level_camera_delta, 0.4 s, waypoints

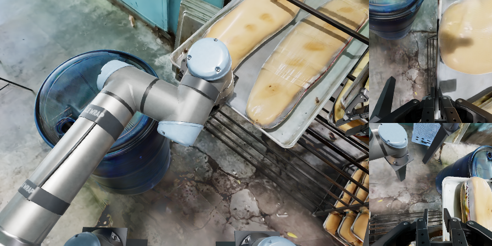R 390 560 246, -39 92 1, -71 -31 63, 31. L 115 652 368, 23 94 26, 62 -34 71, 8. Camera 1005, 1 91 42, 100 -1 0

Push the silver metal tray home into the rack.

R501497482499500500501 L543502548500500500492
